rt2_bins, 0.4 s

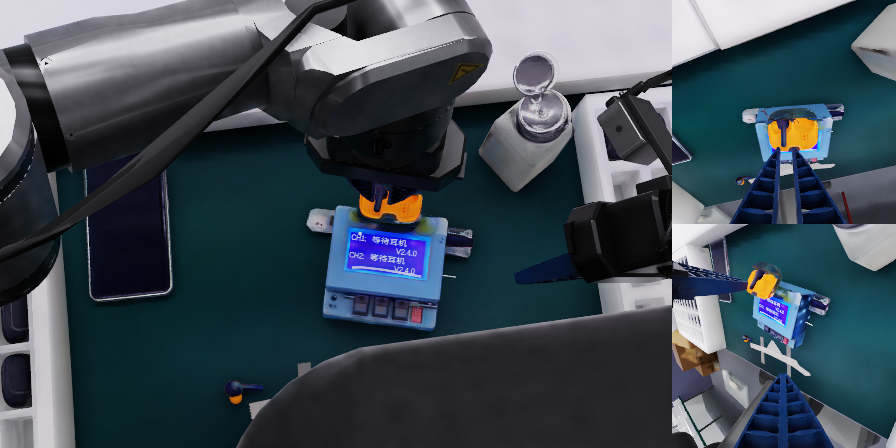R 225 -156 133, 0 67 -74, 0 -74 -67, 0. L 317 -50 105, -13 1 -99, -30 -95 3, 11. Camera 136 16 864, 21 -3 -98, -14 -99 0

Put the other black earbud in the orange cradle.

0 128 128 128 128 128 128 255 112 157 136 92 102 79 176
